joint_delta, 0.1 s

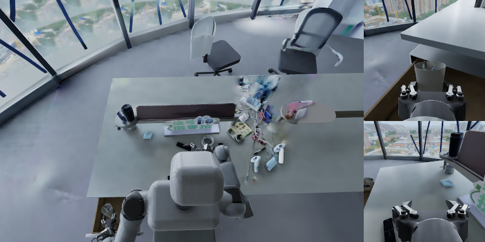R joints 113 -67 -154 116 -6 -30 -72, 372 -1 451, 21 84 -50, 97 -25 0, 89. L joints 124 -71 -53 -76 -44 -25 15, 6 561 188, 73 35 -59, 44 -90 1, 65. Camera -82 6 1701, 49 -1 -87, -2 -100 0

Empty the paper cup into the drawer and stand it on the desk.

R500500500500500500500499 L489503504513502497502493
